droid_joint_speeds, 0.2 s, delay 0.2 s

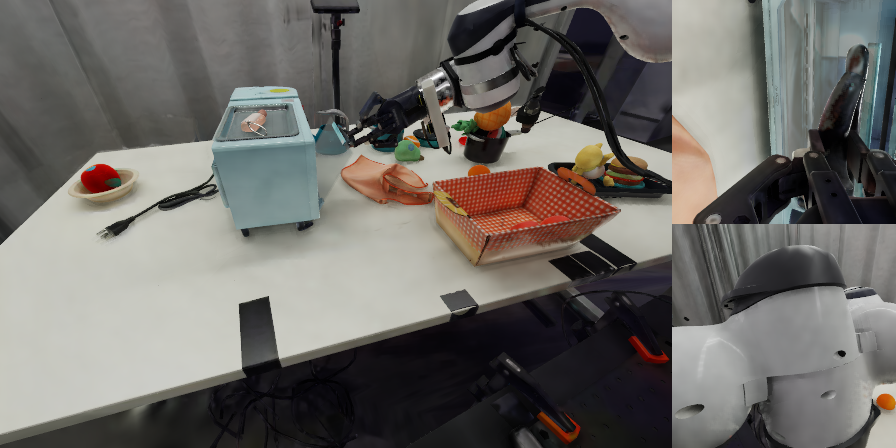R joints -63 72 69 -103 2 143 -5, 695 101 148, 22 88 -43, 13 41 90, 23. Camera 141 390 382, 73 -31 -61, -41 -91 -2

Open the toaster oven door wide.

[0.03, -0.02, -0.01, 0.03, 0.00, -0.03, 0.01, 1.00]
